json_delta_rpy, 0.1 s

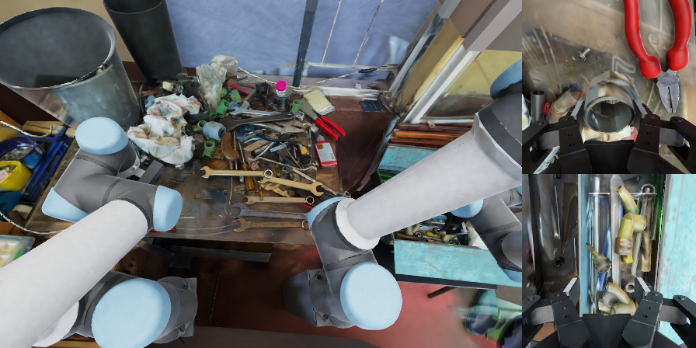R 202 -640 -22, 0 0 -100, -99 13 0, 60. L 330 336 89, 11 22 -97, -90 45 0, 49. Camera 18 1 706, 47 -5 -88, -7 -100 3

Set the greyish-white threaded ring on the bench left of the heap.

{"left": {"position": {"x": -0.1, "y": 0.0, "z": -5.1}, "grip": 0.11}}
